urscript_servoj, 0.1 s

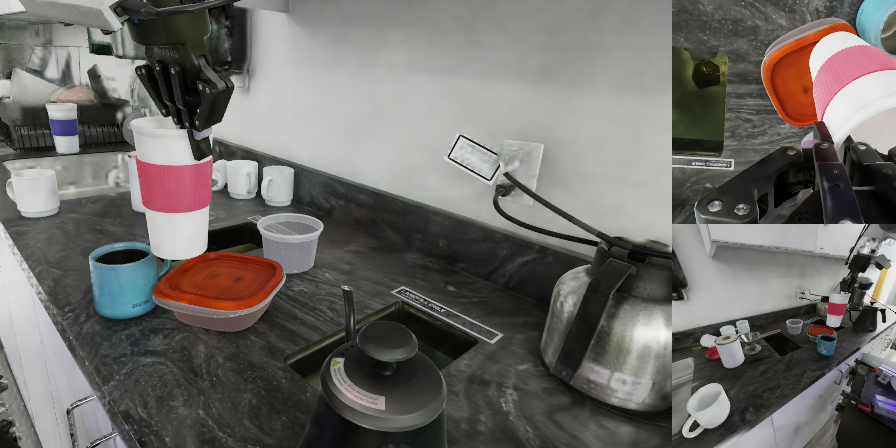R joints -9 -45 -12 -158 0 128 -14, 356 -110 254, 27 6 -96, 9 99 9, 9. Camera 12 -492 351, 82 46 -34, 51 -86 6
servoj([-0.1548, -0.7861, -0.2143, -2.7593, -0.0036, 2.2394, -0.2464])
rq_move(230)

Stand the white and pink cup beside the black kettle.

servoj([-0.2583, -0.8016, -0.3815, -2.7990, -0.0942, 2.2617, -0.4324])
rq_move(255)
